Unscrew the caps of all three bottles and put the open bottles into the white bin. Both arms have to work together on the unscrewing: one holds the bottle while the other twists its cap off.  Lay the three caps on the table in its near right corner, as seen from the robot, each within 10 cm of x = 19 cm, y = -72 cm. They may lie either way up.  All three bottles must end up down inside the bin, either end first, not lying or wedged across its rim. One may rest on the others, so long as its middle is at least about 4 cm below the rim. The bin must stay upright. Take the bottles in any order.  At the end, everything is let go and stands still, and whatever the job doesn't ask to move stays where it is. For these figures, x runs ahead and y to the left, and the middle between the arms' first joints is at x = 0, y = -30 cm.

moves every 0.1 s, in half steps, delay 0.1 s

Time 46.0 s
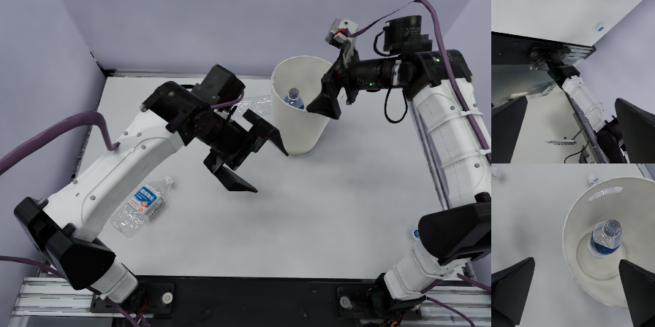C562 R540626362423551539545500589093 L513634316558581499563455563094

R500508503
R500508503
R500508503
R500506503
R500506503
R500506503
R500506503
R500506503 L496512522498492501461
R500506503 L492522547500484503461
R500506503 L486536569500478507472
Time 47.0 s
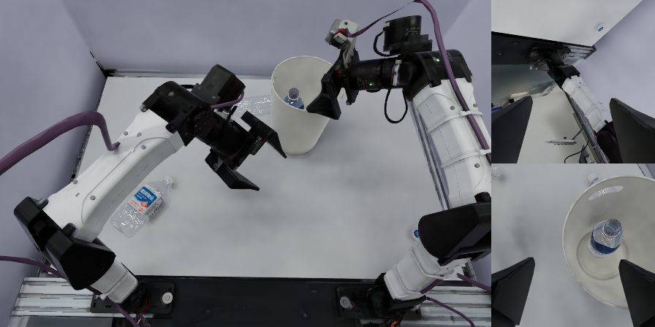C562 R540626362423551539545501589093 L513634316558581499563455563069

R500506503 L480548591500472510500
R500506503 L476554599501470512500
R500504503 L482540577501476509500
L481534576503476508500
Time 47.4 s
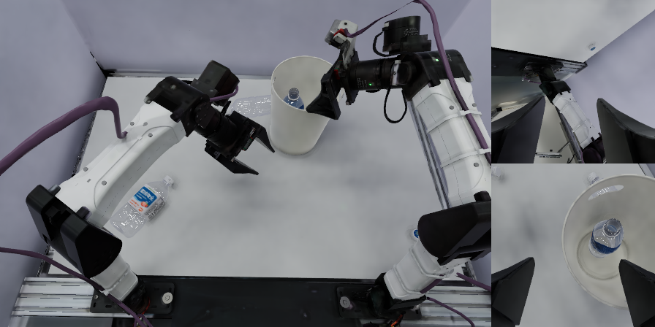C562 R540626362423551538545501589093 L510640325555584503558460571055

L478532578505474506500
L473538592506470508500
L476532579506476508500
L476536579505476506500
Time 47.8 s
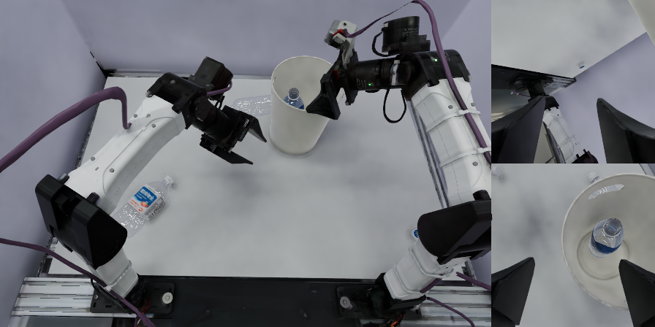C562 R540627363423552538545502589093 L506646335550586509550463578055

L476534582505474506500
L471540593505470506500
L474532580505474506500
L474534580505472506500
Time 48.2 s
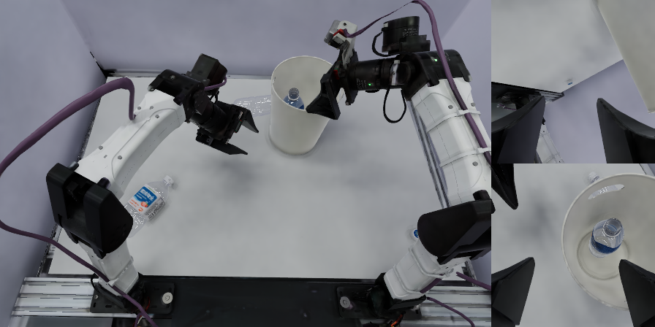C562 R540627363423552538545502589093 L503651345545588514543465583055

L473534582505472504500
L468538592505468504500
L470532578505472504500
L472536580504472505500
